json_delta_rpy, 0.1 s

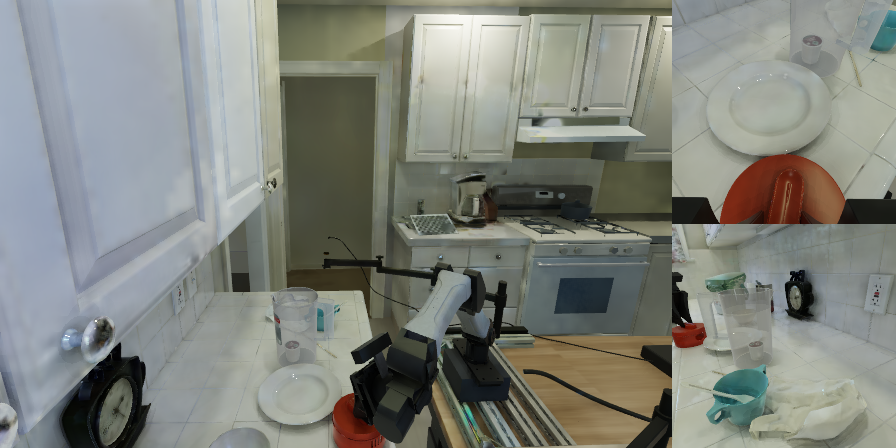R 370 242 285, 55 -64 -54, -75 -66 1, 32. Camera 464 861 871, -6 -96 -26, -100 6 0

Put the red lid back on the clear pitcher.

{"arm": {"position": {"x": 0.0, "y": 0.5, "z": 0.3}, "grip": 0.31}}
